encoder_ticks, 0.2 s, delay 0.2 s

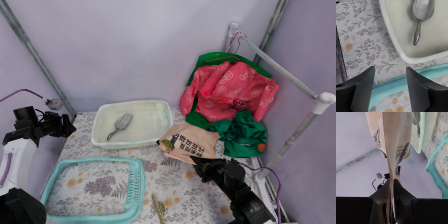R joints 20 34 33 -18 -5 109, 243 -162 268, 86 41 -31, -41 19 -89, 5. L joints 21 94 88 -34 31 20, 438 397 256, 80 -22 -56, -25 -97 1, 48. Camera -54 -48 873, 67 -3 -74, -5 -100 -1
2274,2434,2422,1845,1989,3291,5,2287,3117,3047,1661,2395,2280,48

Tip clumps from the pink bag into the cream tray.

2447,2554,2437,2008,2093,3288,0,2287,3117,3047,1661,2395,2280,49
